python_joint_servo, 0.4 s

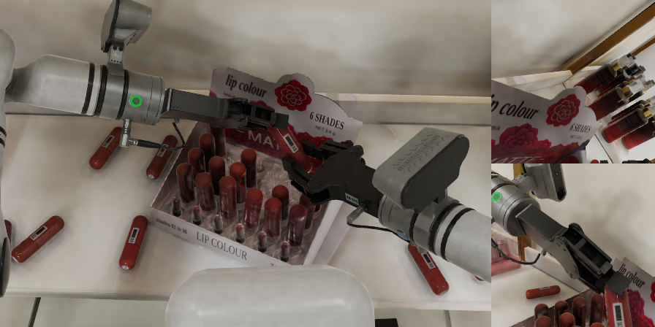R joints 8 114 -92 -118 -123 -52 150, 424 -33 106, 67 68 -29, 72 -69 5, 31. L joints -57 -102 60 49 97 93 -161, 454 1 136, 14 -92 -36, -53 -37 76, 21. Camera -105 16 722, 64 2 -77, 4 -100 0
right.servo_j([0.131, 1.990, -1.611, -2.057, -2.153, -0.907, 2.623])
right.gripper.move(0.031)
left.servo_j([-0.989, -1.779, 1.040, 0.863, 1.693, 1.616, -2.807])
left.gripper.move(0.021)

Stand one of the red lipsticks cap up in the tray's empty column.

right.servo_j([0.102, 1.941, -1.575, -2.123, -2.132, -0.967, 2.683])
left.servo_j([-0.963, -1.793, 1.090, 1.072, 1.779, 1.580, -2.929])
left.gripper.move(0.015)
